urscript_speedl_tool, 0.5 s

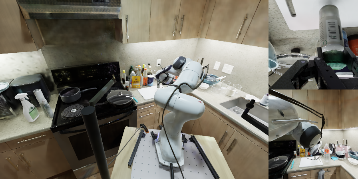R 318 683 1334, -22 72 66, -95 -2 -30, 39. Camera 811, 0 52 86, 100 0 0

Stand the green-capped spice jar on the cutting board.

speedl(in_tool([0.004, 0.001, 0.003, 0.00, 0.00, 0.00]), a=5)
rq_move(254)
